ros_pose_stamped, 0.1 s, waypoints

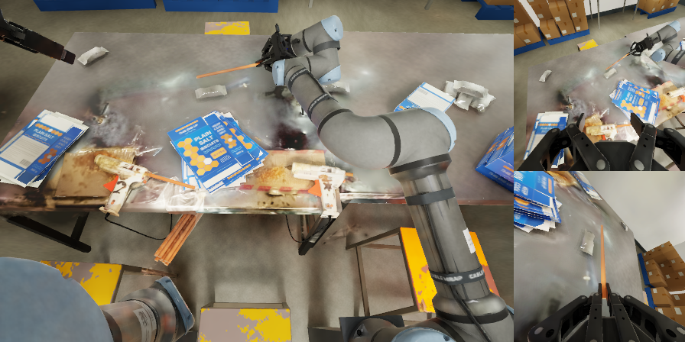R 944 -41 111, 28 74 -61, 76 21 61, 11. L 559 392 419, 52 -23 -83, -43 -90 -2, 88. Camera 77 -4 744, 51 -2 -86, -2 -100 1
right_pose: {position: {x: 0.9436, y: -0.0411, z: 0.1114}, orientation: {x: -0.453, y: -0.773, z: -0.437, w: 0.073}}
right_gripper: {position: 0.0111}
left_pose: {position: {x: 0.5587, y: 0.3916, z: 0.4188}, orientation: {x: 0.932, y: -0.212, z: 0.289, w: 0.055}}
left_gripper: {position: 0.0876}

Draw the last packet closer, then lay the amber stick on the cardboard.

right_pose: {position: {x: 0.9429, y: -0.0406, z: 0.1114}, orientation: {x: -0.453, y: -0.774, z: -0.437, w: 0.074}}
right_gripper: {position: 0.0004}
left_pose: {position: {x: 0.6687, y: 0.3766, z: 0.3781}, orientation: {x: 0.885, y: -0.329, z: 0.317, w: 0.084}}
